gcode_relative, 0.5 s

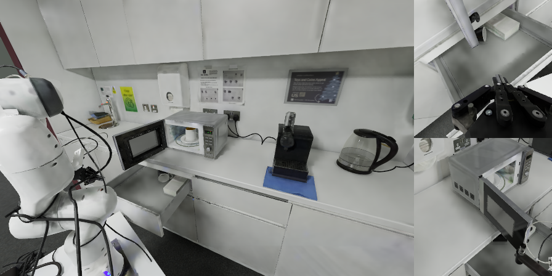R 148 394 34, 72 -7 -69, -31 -92 -23, 1. Camera 43 -552 594, 66 63 -41, 68 -74 -4

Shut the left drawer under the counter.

G91 G1 X-54.0 Y58.6 Z-66.4 A-5.7 B0.5 C14.9 S1.1
